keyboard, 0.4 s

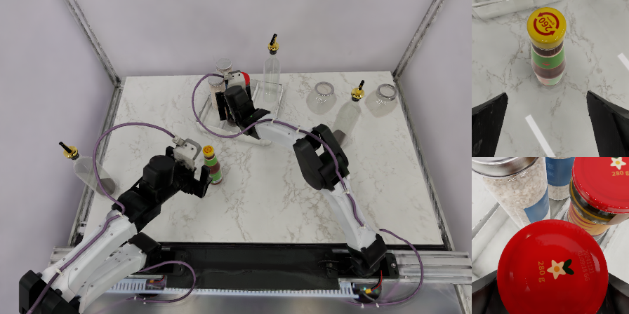R -56 864 707, -24 44 86, 97 1 26, 64. L -154 798 412, 46 48 74, 85 1 -53, 84. Camera 949, -5 87 50, 100 5 0

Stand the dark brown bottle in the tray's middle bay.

R> a1 r1 x41
